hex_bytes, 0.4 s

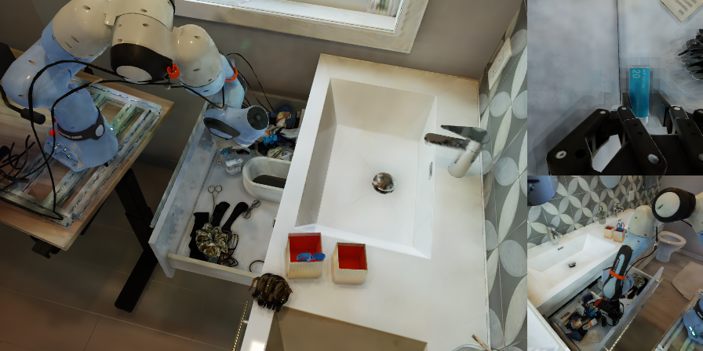R -124 1171 924, -33 86 39, 86 44 -25, 33. Camera 930, 0 82 57, 100 0 0

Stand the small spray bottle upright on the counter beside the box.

7FE7E98267FD8047F5AD6
